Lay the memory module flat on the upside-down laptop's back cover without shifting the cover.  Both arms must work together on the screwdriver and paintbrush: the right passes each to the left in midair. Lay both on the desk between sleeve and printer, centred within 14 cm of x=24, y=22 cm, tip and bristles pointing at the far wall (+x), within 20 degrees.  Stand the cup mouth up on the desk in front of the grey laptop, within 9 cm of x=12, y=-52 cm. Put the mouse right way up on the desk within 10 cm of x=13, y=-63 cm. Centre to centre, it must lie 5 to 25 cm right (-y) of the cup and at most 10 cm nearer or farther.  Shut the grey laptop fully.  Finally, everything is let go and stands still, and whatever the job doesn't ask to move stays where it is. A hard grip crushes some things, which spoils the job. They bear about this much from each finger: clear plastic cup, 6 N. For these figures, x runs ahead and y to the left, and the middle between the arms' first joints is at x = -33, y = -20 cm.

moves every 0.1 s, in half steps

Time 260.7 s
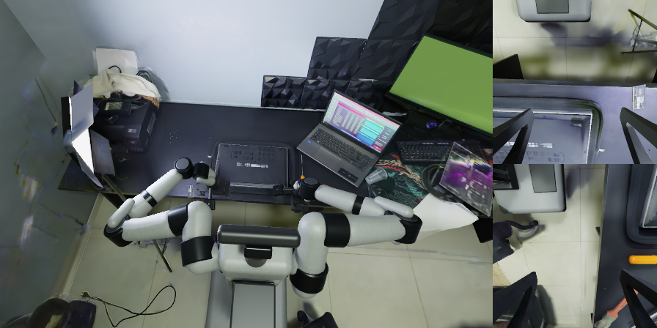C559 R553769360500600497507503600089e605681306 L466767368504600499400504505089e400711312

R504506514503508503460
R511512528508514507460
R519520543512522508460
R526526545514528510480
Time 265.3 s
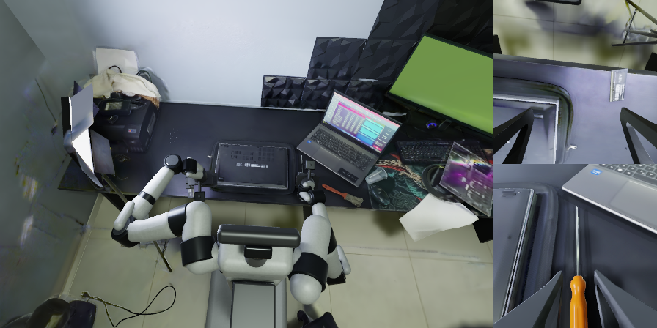C559 R572791408505560580600500494034e577755288 L448780384501600504400501493089e404718313

L411582541498482501500e524548505
L424578520494484500500e524544505
L446568501492490498500e520536504
L470544497494494498500e514522502
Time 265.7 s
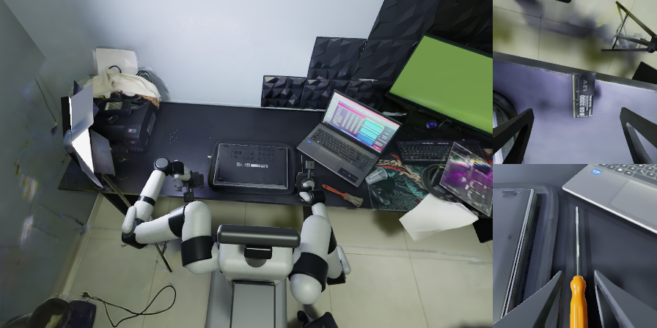C559 R572791408505560580600500494034e577755288 L433794387499600500401499483089e407726314

L492518500e506510502
L502504501
hold
hold
hold
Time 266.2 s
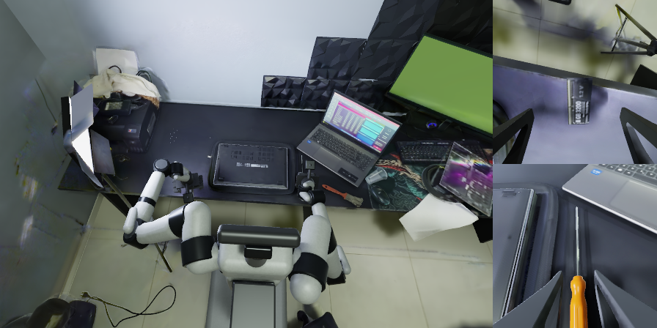C559 R572791408505560580600500494034e577756288 L433796387499600499401499483089e408727314

R500504500 L502500501501500498462
R499506502500502500500 L502500501501500498462
R499510502e469516499 L500500500500500500477
R499510502e461520499
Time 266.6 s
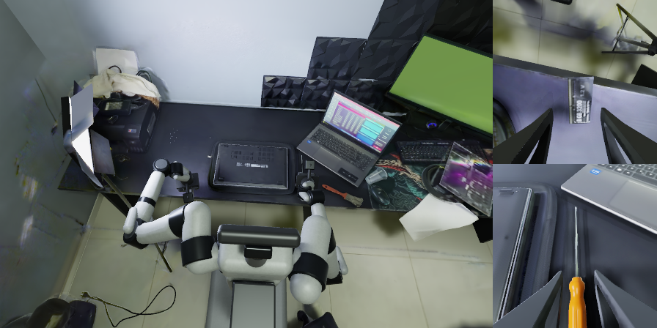C559 R572792408506560580600499493034e575757288 L433795387500600500401500483050e408727314

R496512501 Le495488503
R495508503 Le493486502
R501508504 L496500501
R499508504e462516502 L493502504
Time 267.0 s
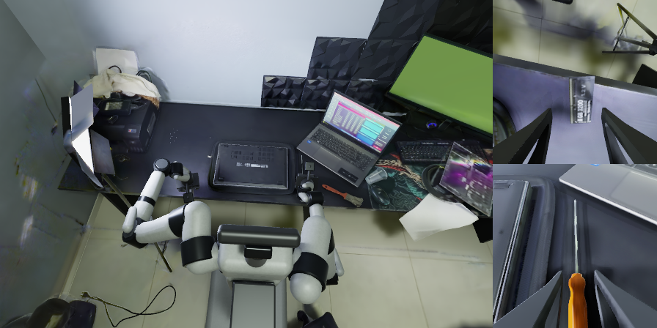C559 R572794408506561579600499493034e571759288 L433796387500600500401500483051e408726314

R498506506e454520501 L495508503
R496508501 L498508501
R496508501 L504508501
R499506502 L504510499499504498500
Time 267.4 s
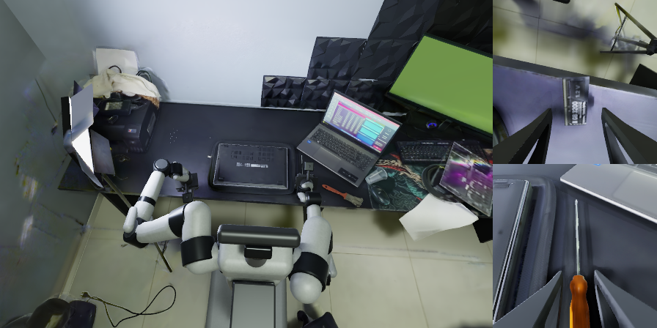C559 R572796409506561579600500493034e566761288 L431797388499600500401499483051e408726315

R499510502e472508502 L502512499
R499508504e468510501 L504508501
R496510501499502502500 L506510502e497494503
R498510499 L504512499e497492503
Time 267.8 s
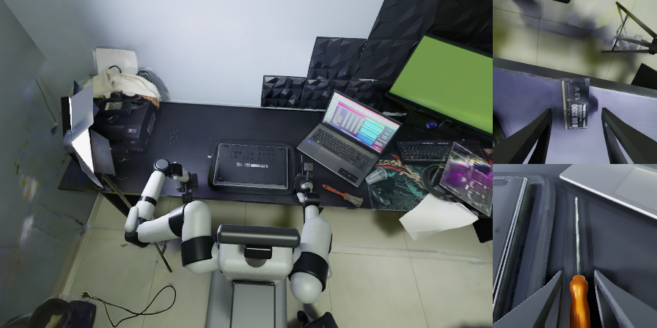C559 R572797409506560579600500493034e562762288 L432799388500600500401500484051e409727315

R500510500 L502508501
R499510502 L498508501
R499510502e481506501 L500510500
R499506504e479506500 L504510501
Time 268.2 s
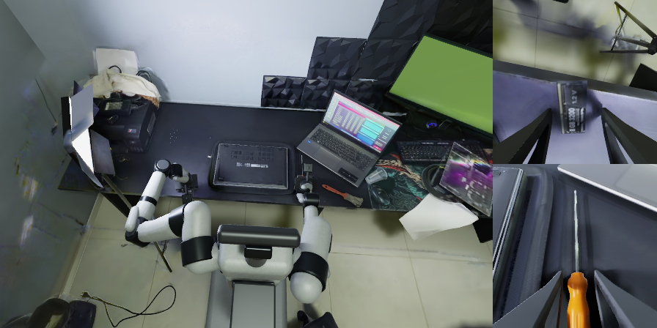C559 R572799409506561579600499493034e560762288 L431800388499600500401499484051e409727316

R497506503 L506510500
R499510502 L507510498
R500500500 L500500500500500500500
R500500500
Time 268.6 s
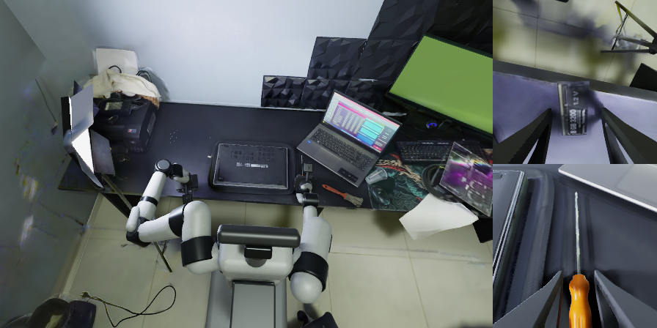C559 R572799409506560580600500493034e559763288 L431801389499600500401499484051e410728316

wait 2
L505502497
L507500498501500498500
L507502498
L505504497501502496500
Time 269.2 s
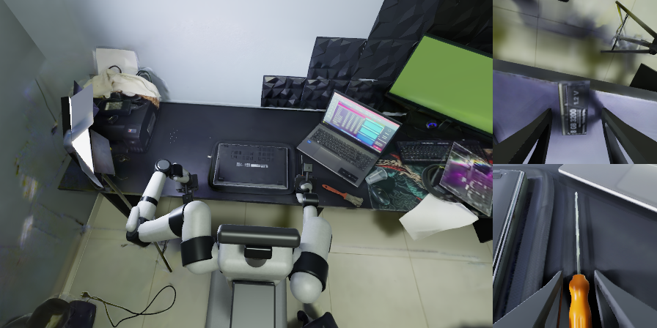C559 R572799409506560579600500493034e559763288 L431801389499600500401499483051e410728316

L506506495
L500500500500500500500
L500500500
hold
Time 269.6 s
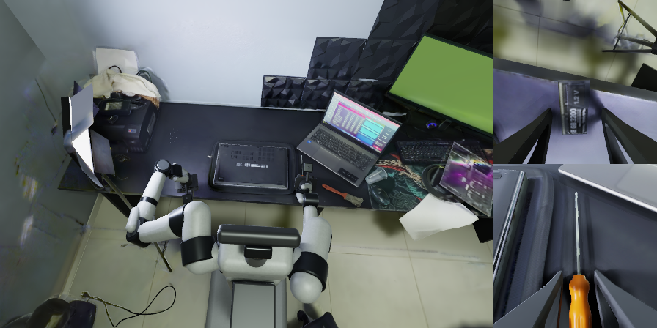C559 R572799409506561579600500493034e559763288 L431801389500600501402501483051e410728315

hold
R500500500500500500466 L502500499500502500460
R500500500500500500466 L502500499500502500460
R502500501500500500481 L504500499501502498464
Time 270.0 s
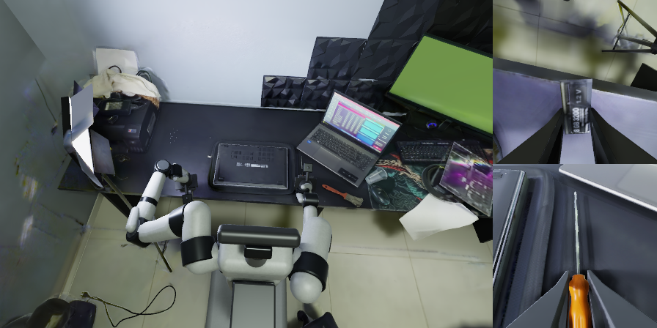C559 R572799409506561579600500493019e559763288 L431801389500600501401500483027e410728315

R500500500500500500482 L502500499501502498474
R502500501500500500482 L502500501501500498474
L500500500500500500474
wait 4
R506478502499500498490
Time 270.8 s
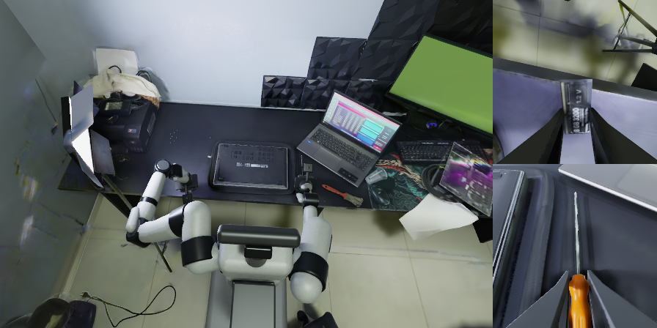C559 R572799409506561579600500493019e560762289 L431801389500600501401501483026e410728315

R510456503499498496490
R529422508496494484490
R545398517494490477490
R559386525494486471490
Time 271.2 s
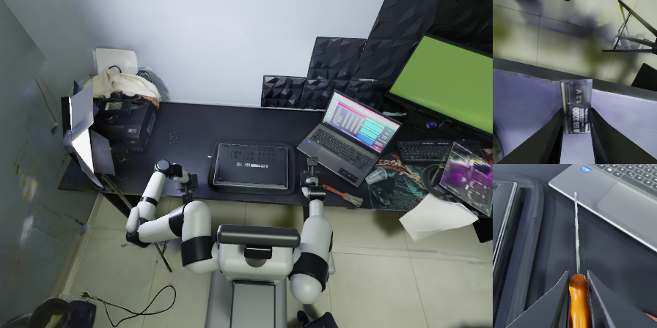C559 R579787410510566575599488497019e568759292 L431801389500600501401501483026e410728315

R563392527493484467490
R566404523491482466490
R569408522491482466490
R571412521490484464490
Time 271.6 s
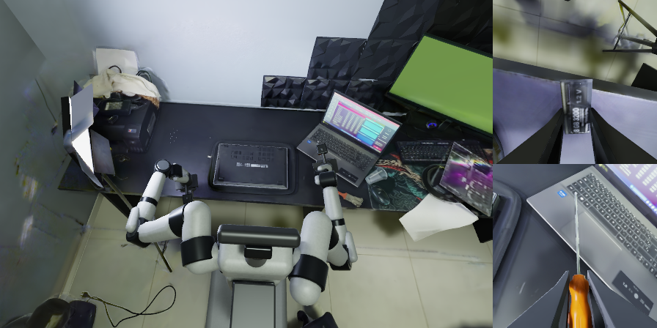C559 R593770413516568571594468509019e585747299 L431801389500600501401501483026e410728315

R571418521488486463490
R571424521488486463490
R565430519487484465490
R564432516487484465490
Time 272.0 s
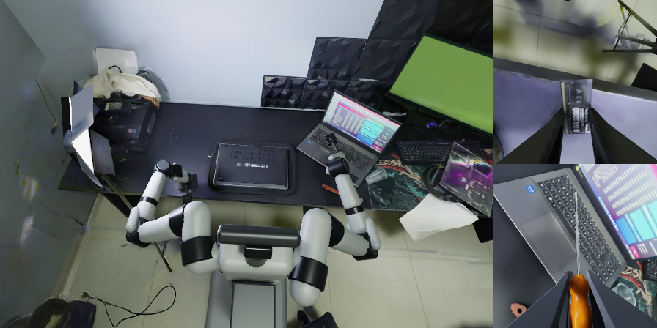C559 R607756417527570566583448522019e599729304 L431801389500600501401501483026e410728315

R561430518488484463490
R559430519490482464490
R559432519489482466490
R558436517487484465490
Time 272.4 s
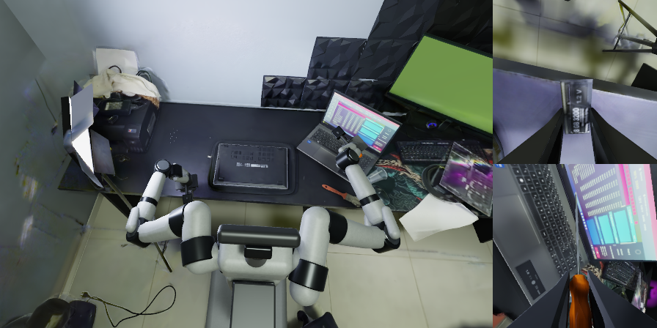C559 R620745419536569563565433536019e607711307 L431801389501600501401501483027e410728315

R554436516487484465490
R551436517489484466490
R552438515489484466490
R548446514487484465490
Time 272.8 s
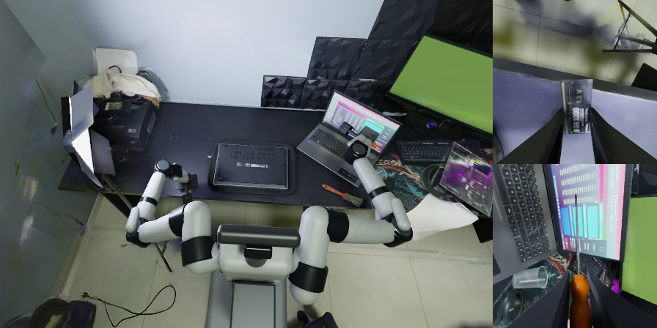C559 R631734422546565561544424548019e609697308 L431801389501600501401501483027e410728315

R546450513487484465490
R544450515487484467490
R542452512487484467490
R540456512487484467490
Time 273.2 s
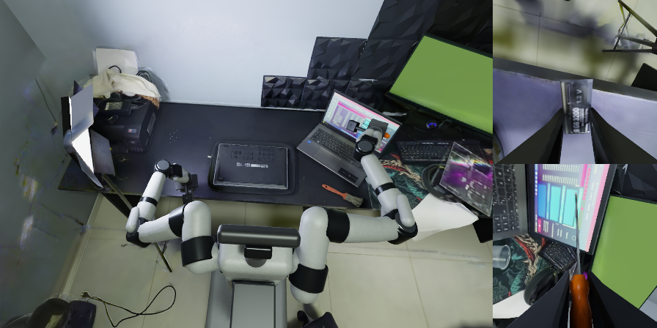C559 R641724425555558560520421558019e608691308 L431801389501600501401501483027e410728315

R538462511485484466490
R539464509484484468490
R538464511484484468490
R541464510485484466490
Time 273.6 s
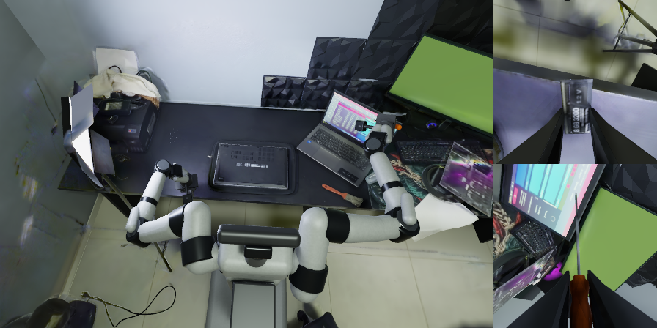C559 R650716427561550561495426567019e608688309 L431801389501600501401501483027e410728315

R537468511485486466490
R534474512484484468490
R531476515484484468490
R525482514489486474490
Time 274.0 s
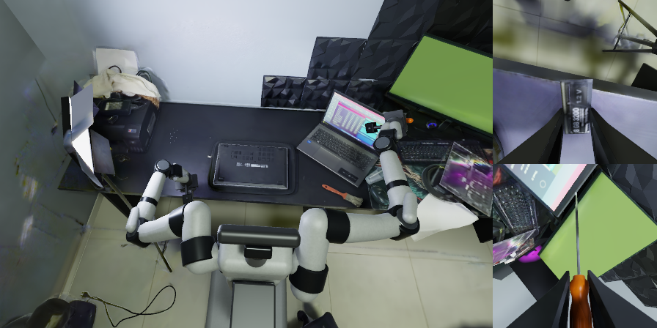C559 R660711428567543561473437573019e607687310 L431801389501600501401501483026e410728315

R513488514493488481490
R507492512494490486490
R505492512495490488490
R501490511496492491490
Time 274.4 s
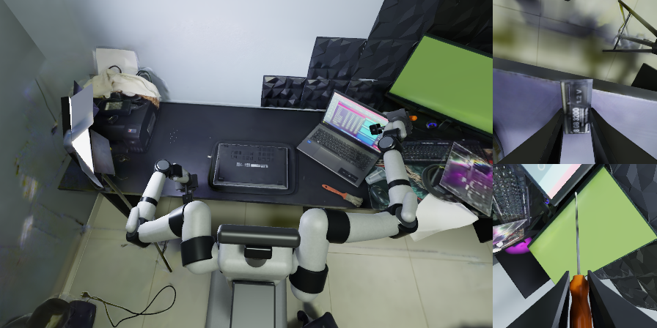C559 R663710429568539562464444575019e607687311 L431801389501600501401501483026e410728315

R499496510498492491490
R497500512498492493490
R499506510496494493490
R499506510496494493490
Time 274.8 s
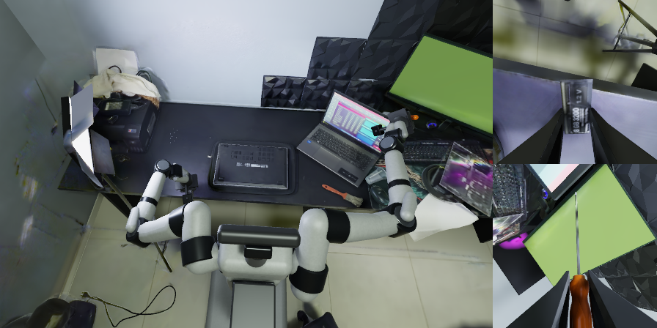C559 R665710429569537563460447575019e607687312 L431801389501600501401501483026e410728315

R495502509498492493490
R493498508499494498490
R492500506
R492500506
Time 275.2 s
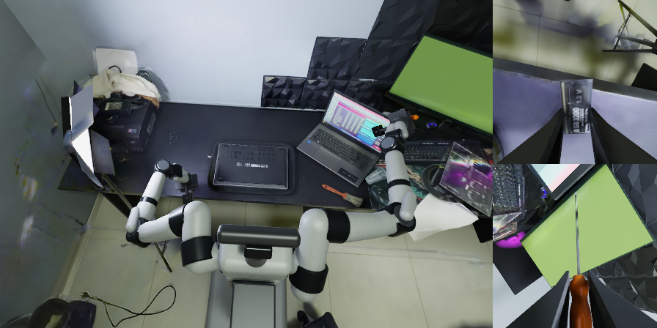C559 R666710430569536563458448575019e606688312 L431801389501600501401501483026e410728315

R492498506
R492498506
R493498504
R494500505
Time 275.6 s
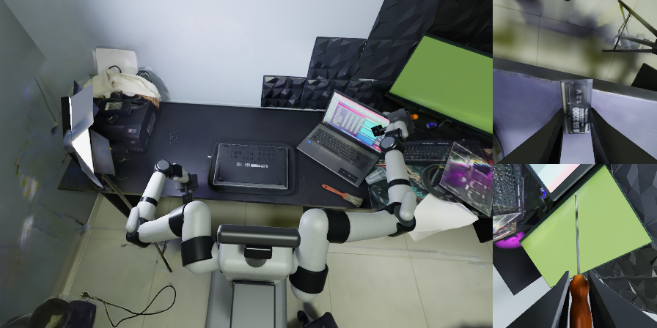C559 R665710430568536564457449575019e606688312 L431801389501600501401501483026e410728315

R497500503
R495500503
hold
hold
L502484501
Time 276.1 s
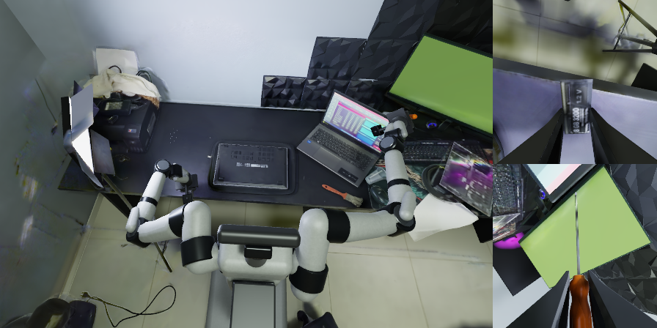C559 R665710430568536564457449574019e606688313 L431801389501600501401501483026e409727315

L506468502
L512444508
L518426518
L530418525
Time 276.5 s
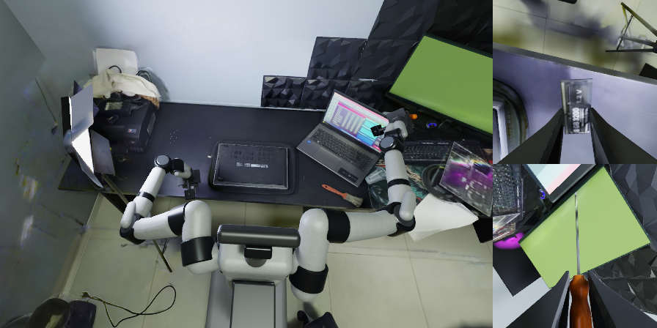C559 R664710430568536564457449574019e606688313 L436790390502600500401502483026e407721317

L535418529
L540430528
L536436527
L520462518e500462521
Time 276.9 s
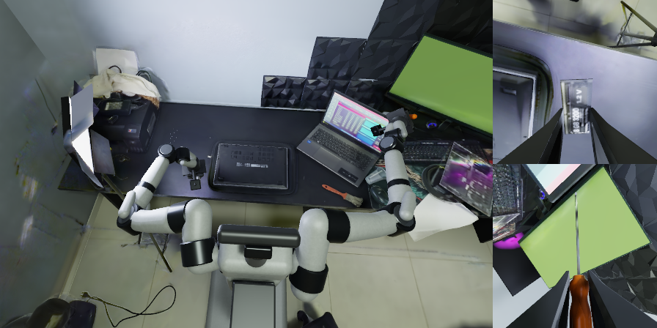C559 R664710431568536564457449574019e606688313 L444777395501600500401501483026e406713322

L510486507e499474510
L497498503
L490502499
L493500502
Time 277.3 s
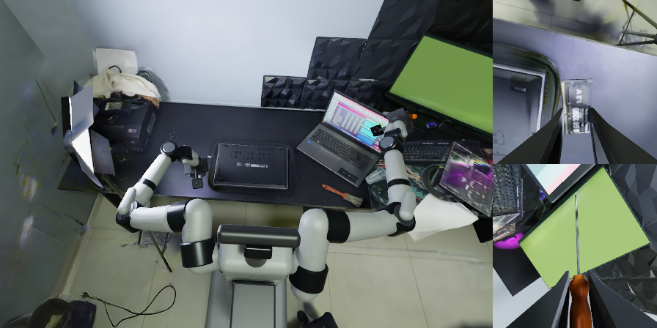C559 R664710431568536564457449574019e606688313 L445776395501600501401501484026e407711323

L494500500
L498500501
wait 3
L501504504e505504504
L510512517502500499490e515516515
L523522536502502499490e530532527
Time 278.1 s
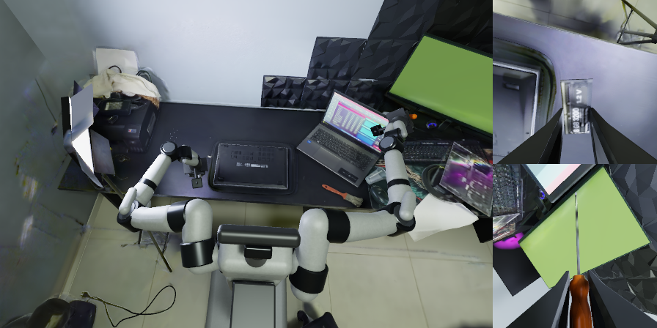C559 R664710431568536564457449574019e606688313 L444778398500600501402500483026e408713325

L547528547504506495490e547544541
L564532554503510497490e561546549
L581538551503512497490e574546555
L597538547501514498490e584540556
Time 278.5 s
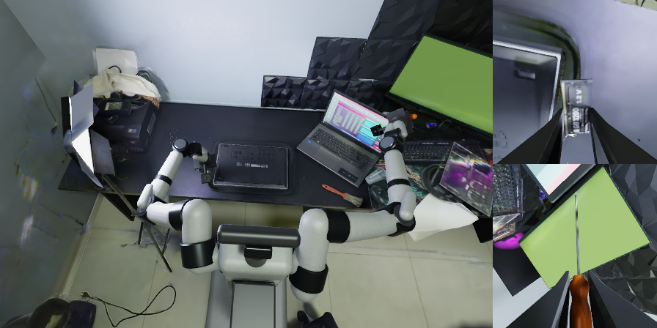C559 R664710431568536564457449574019e606688313 L455786408500600503401501487026e420721334

L608532537499516498490e588532555
L611526528499518498490e587522550
L601518519498518499490e580514542
L582510511498516499490e564506531
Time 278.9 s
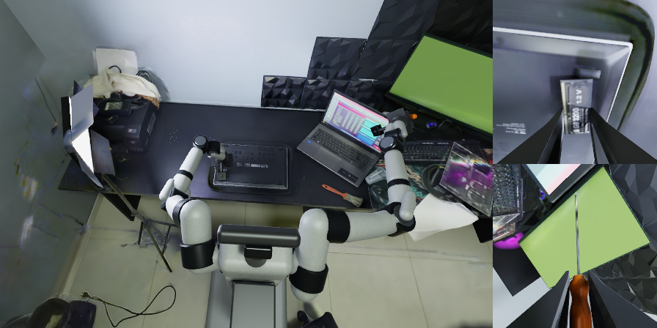C559 R664710431568536564457449574019e606688313 L473792413501600501400501497026e435725342

L555504505498510499490e542502520
L525500501e518500509
L506498500
hold
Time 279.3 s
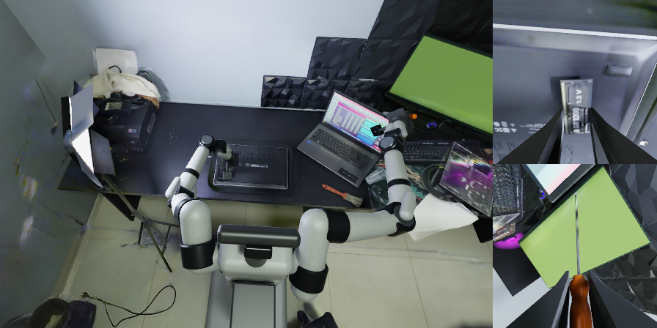C559 R664710431568536564457449574019e606688313 L479792413502600501400502499026e439726345

hold
hold
hold
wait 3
L500504500
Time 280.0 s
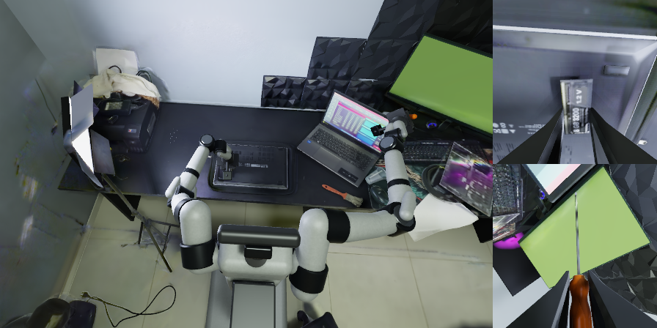C559 R664710431568536564457449574019e606688313 L478792413501600501400501500026e440725345

L500508500
L502510501
L508508500e496484505
L509510498e496482507
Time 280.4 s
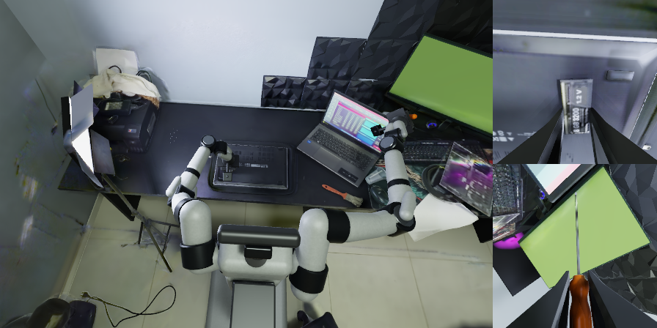C559 R664710431568536564457449574019e606688313 L479794413501600500400501502026e440725345

L501506504
L494508505
L497508503
L498512499
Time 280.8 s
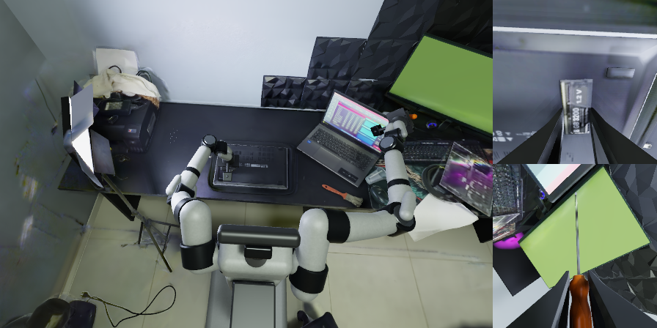C559 R664710431568536564457449574019e606688313 L479794414500600501400500502026e440723346

L500500500500500500490
L500500500
hold
hold
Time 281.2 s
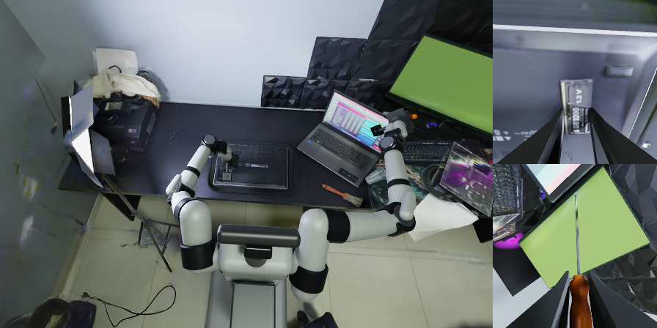C559 R664710431568536564457449574019e606688313 L478794414500600501400500502026e440723346

hold
R503498518
R506496535
R502504551
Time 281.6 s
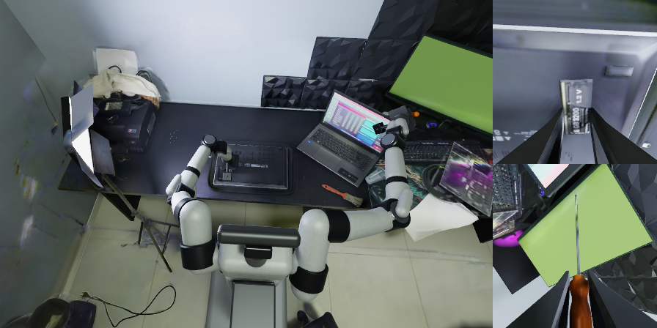C559 R667709434569535563457449575019e604690318 L478794414500600501400500502026e440723346

R493516558
R492534550
R490548541
R490556526
